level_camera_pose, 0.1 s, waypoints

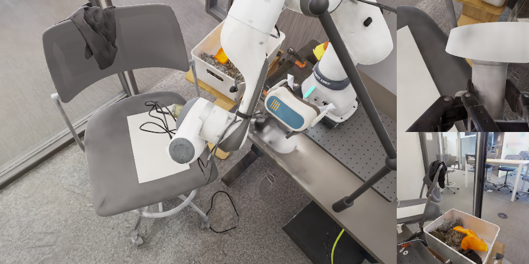R 16 955 479, 16 81 56, 97 -3 -24, 41. Camera 1218, 0 89 45, 100 0 0
R504739370516581556597497476041

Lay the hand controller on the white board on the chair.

R490744371508583555600496491001
